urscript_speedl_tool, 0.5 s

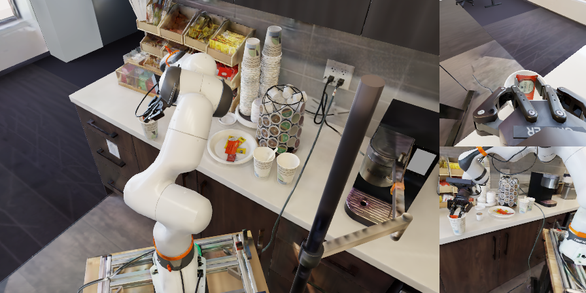R -333 910 1190, -76 61 -23, -29 0 96, 41. Camera 1022, 0 67 74, 100 0 0

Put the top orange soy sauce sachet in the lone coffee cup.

speedl(in_tool([-0.001, 0.000, -0.001, 0.00, 0.00, 0.00]), a=5)
rq_move(251)
